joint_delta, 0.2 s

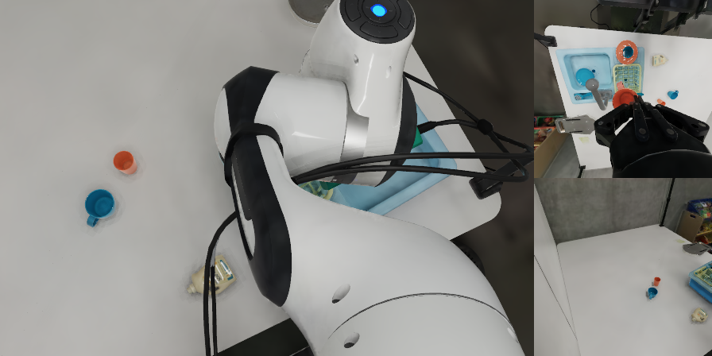R joints -28 3 2 -129 8 130 -31, 480 -207 336, 3 12 -99, -1 99 12, 5. Camera 284 -49 1097, 22 -11 -97, -45 -89 0

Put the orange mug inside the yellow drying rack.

R515542505474472587533495
